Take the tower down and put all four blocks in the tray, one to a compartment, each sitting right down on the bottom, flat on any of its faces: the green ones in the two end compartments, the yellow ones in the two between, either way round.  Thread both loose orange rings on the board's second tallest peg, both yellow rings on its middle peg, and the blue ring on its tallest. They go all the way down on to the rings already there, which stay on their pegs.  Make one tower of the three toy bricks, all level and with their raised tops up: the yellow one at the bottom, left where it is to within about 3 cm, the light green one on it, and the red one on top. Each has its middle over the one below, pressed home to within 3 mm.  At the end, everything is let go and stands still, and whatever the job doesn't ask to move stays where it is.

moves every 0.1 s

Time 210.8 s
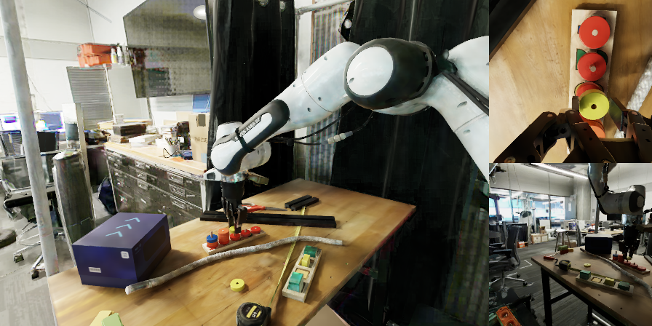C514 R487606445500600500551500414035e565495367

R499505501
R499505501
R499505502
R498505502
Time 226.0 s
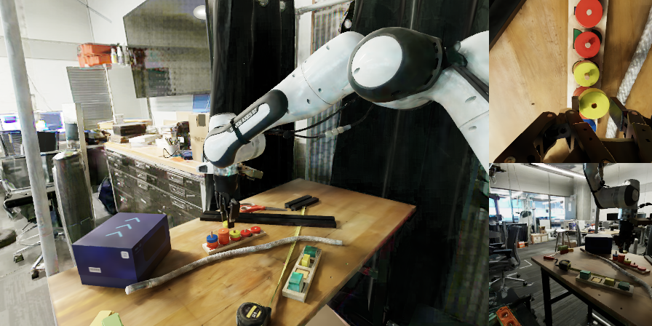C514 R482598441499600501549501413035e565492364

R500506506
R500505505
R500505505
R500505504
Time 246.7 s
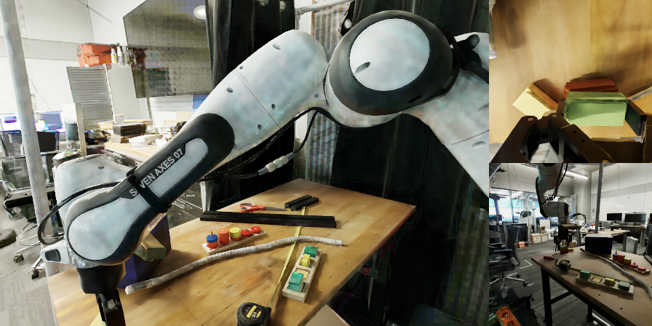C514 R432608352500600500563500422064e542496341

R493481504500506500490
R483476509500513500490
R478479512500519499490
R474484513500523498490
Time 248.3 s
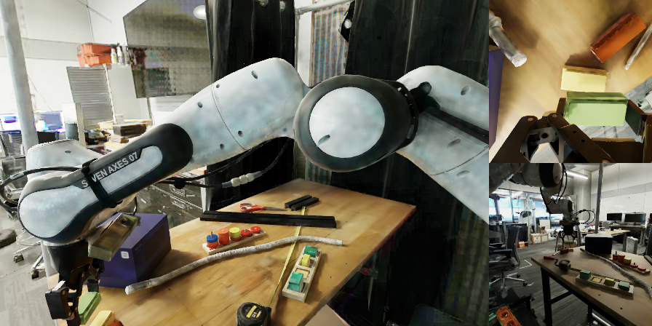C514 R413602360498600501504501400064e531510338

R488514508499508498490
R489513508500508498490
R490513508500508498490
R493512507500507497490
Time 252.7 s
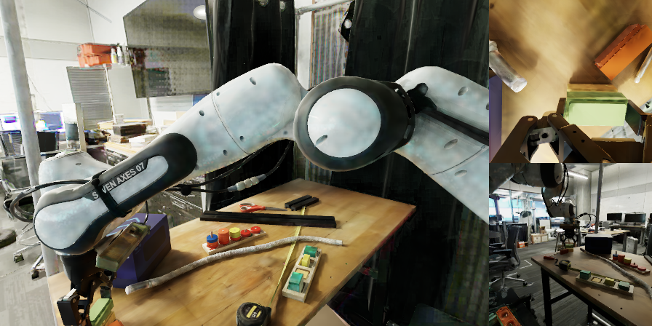C514 R418608362501600500496500400064e532510339

R499502500
R499502500
R499502500
R499502500
R499502500
R499503500
R499503500
R499503500
R498503500
R498503500
R498503500
R498502500
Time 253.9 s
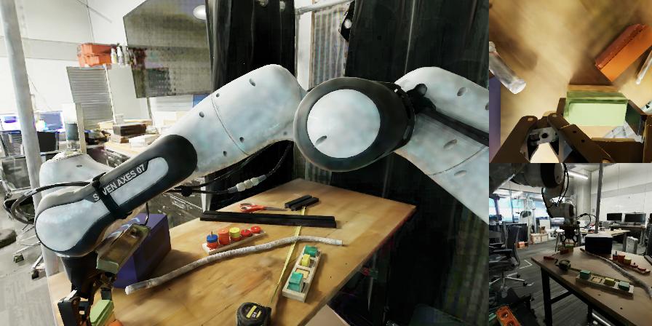C514 R418609362501600500496500400064e531510339

R498502500
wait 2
R498500500
R498500501
R499501501
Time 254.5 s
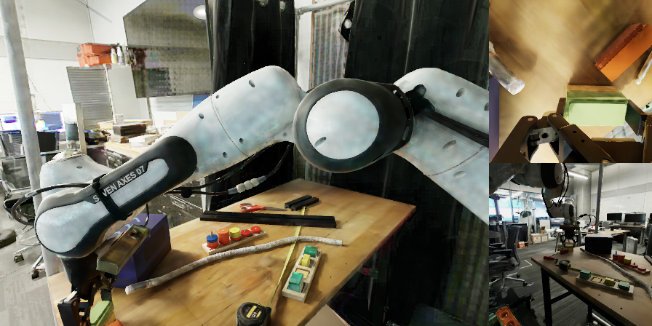C514 R418610362501600500496500400064e531511340

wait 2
R499501500
R499501500
R499501500
R500502500
hold
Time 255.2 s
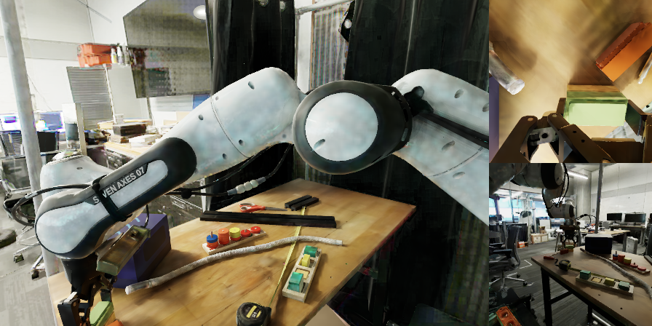C514 R418610362501600500496500400064e531511340

hold
hold
R500501500
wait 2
R500502500
R500502500
R500502500
R500503500
R501506500
R502508500500499499490
R502511499
R503514499
R504517499500500498490
R505519499
R505522499
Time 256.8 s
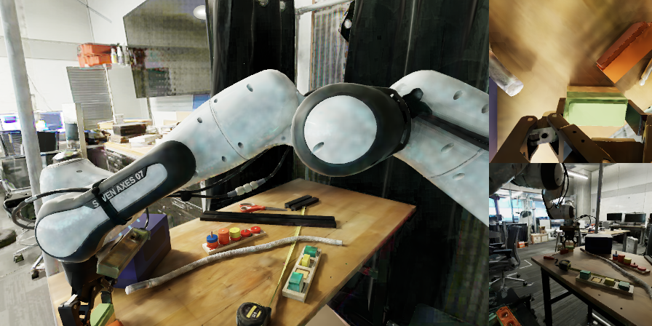C514 R418612362501600500496500400064e531512339

R505521498499500497490
R506524498499500497490
R507527498499500497490
R508530498499500497490
R508533498499500496490
R509536497499500496490
R510539497499499496490
R500500500500500500490
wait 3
R500501500500500500514
R500501500500500500512
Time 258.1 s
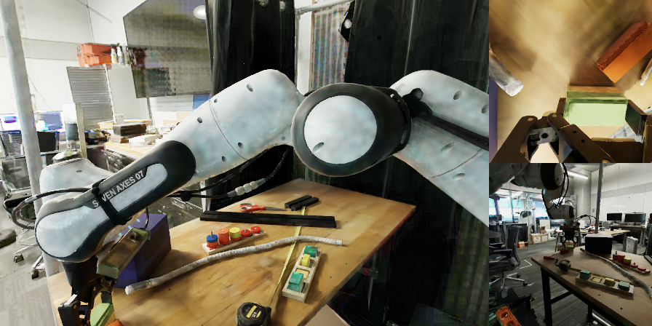C514 R418612362501600500496500400066e531512339

R500501500500500500512
R500500500500500500507
R500498500
R500496500
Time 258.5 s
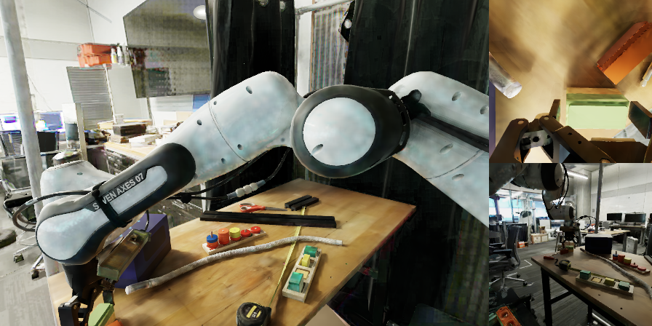C514 R418613362501600500496500400076e531512339

R500496500
R500497500
R501498500
R501498500
R502498499
R502499499
R502499499
R502499499
R502499499
R502499499
R502499500
R502499500
R502499500
R502499500
R502500500
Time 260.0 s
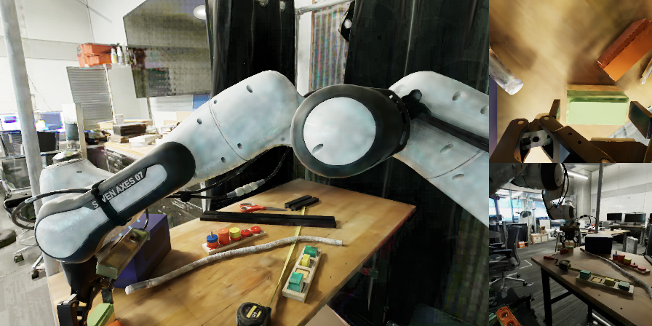C514 R417612362500600500496500400076e531512339

R502500500
R503500500
R503500500
R503500500
R502500500
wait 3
R502496500
R502492500
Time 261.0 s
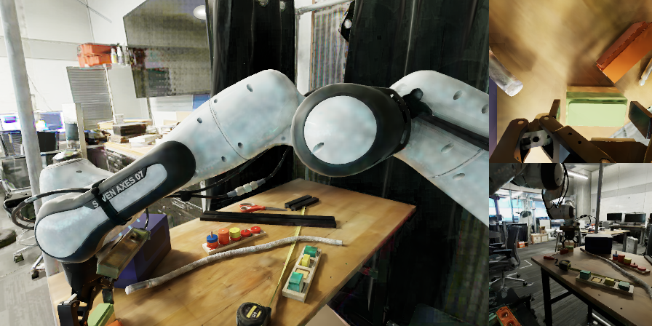C514 R418611362501600500496500400076e531511339

R503484500
R502478500
R504460499
R505444498499499501500
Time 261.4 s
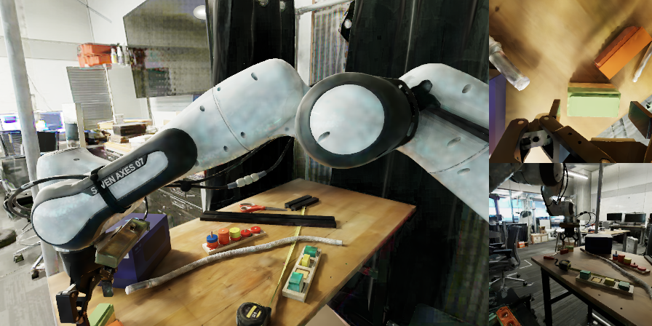C514 R418606362501600501496501400076e532509339

R506431497499498502500
R508423496499498503500
R509421496498497503500
R510423495498497503500
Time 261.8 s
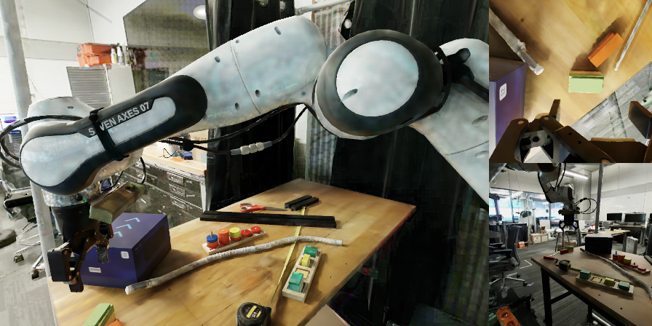C514 R419584362499600502496502400076e537500337

R511433495497494505500
R511442495497491507500
R510462495497487511500
R509478496497483515500
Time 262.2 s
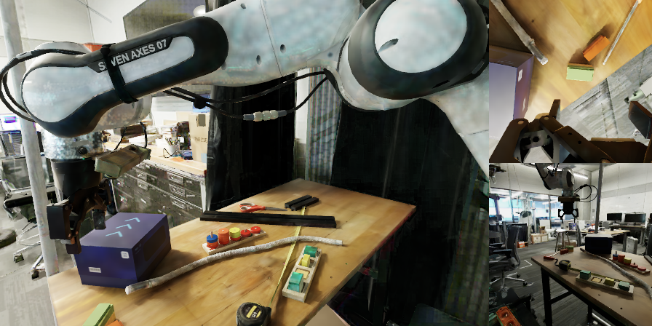C514 R423563361492600501504501400076e546489336

R507489497496481519500
R507495498496480520500
R508497498496480521500
R508496498496480522500
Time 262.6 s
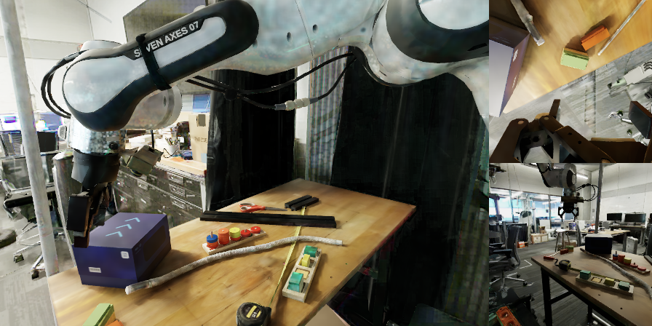C514 R424561360475597493522498403076e556481336

R508496497495480522500
R508496498495480522500
R506497500494481522500
R505497501494481522500
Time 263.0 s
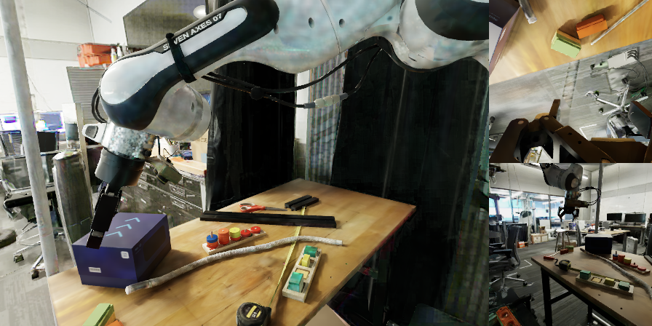C514 R427561358462591481539497408076e563477337

R503498502493482522500
R501499503493482521500
R500500504492483521500
R498501504491483521500
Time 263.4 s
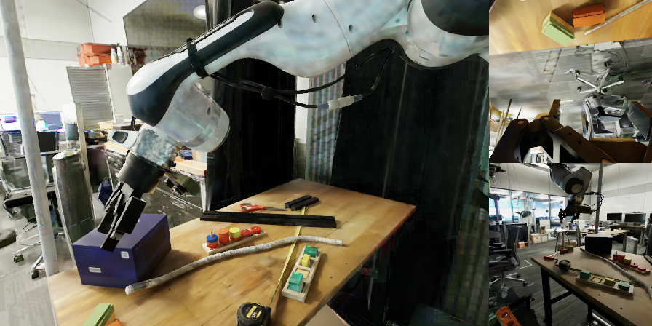C514 R431562357451579463558497419076e568476341

R498510503490484519500
R498519503489485517500
R497530504492489513500
R495537504494493510500
